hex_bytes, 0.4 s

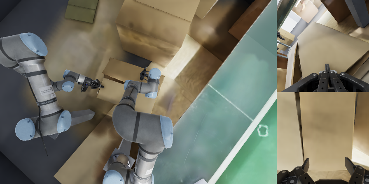R 112 1133 182, 2 100 -1, 34 0 94, 87. L -331 1207 145, 81 52 -27, -59 67 -46, 0. Camera 952, 0 100 8, 100 0 0

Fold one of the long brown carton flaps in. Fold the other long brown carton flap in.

8008048068008008000058357B8795800800800FF1
